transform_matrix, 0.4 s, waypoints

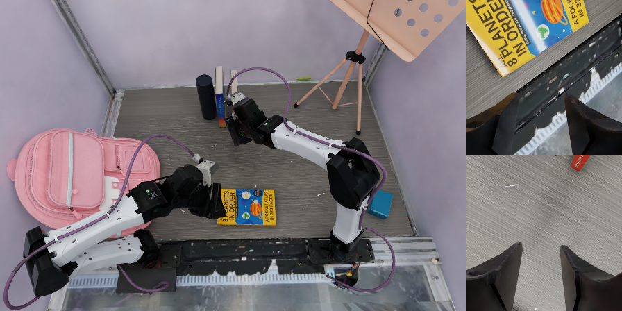R 377 2 146, 63 36 -69, 49 -87 -1, 41. L 107 77 149, 28 -61 -75, -43 -77 47, 45. Camera -188 6 964, 51 2 -86, -2 -100 -4
right matrix: 0.608 0.488 0.626 0.377 0.334 -0.873 0.355 0.002 0.720 -0.007 -0.694 0.146; gripper: 0.041
left matrix: 0.861 -0.426 0.279 0.107 -0.187 -0.774 -0.606 0.077 0.474 0.469 -0.745 0.149; gripper: 0.045

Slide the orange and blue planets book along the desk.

right matrix: 0.707 0.656 0.263 0.320 0.503 -0.728 0.465 -0.004 0.496 -0.197 -0.845 0.135; gripper: 0.043
left matrix: 0.862 -0.040 0.505 0.107 0.253 -0.831 -0.496 0.058 0.440 0.555 -0.706 0.125; gripper: 0.044
